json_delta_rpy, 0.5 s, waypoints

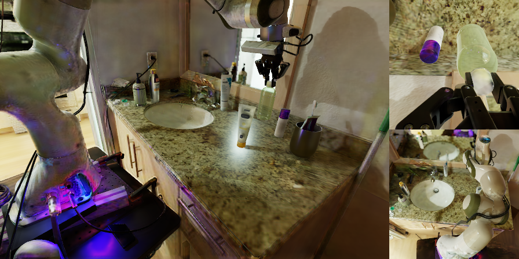R 689 -268 208, 24 -4 -97, 20 98 1, 28. Camera -90 -573 384, 66 60 -45, 68 -73 2

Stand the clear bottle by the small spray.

{"arm": {"position": {"x": 12.5, "y": 3.3, "z": -54.3}, "rotation": {"roll": -0.5, "pitch": -0.2, "yaw": -0.2}, "grip": 0.01}}
